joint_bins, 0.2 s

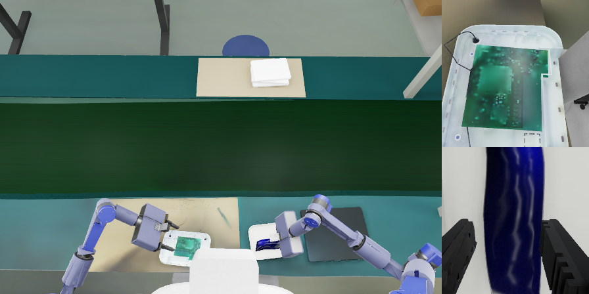R joints -54 56 40 -115 51 91 -40, 303 -202 59, -4 26 -97, 99 13 -1, 31. L joints 62 78 -68 -102 -69 98 47, 296 195 125, -23 -75 -62, -96 7 27, 82. Camera 44 -2 1351, 46 2 -89, 2 -100 -1

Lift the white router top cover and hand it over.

132 128 138 152 143 117 103 93 128 128 128 128 128 128 128 255
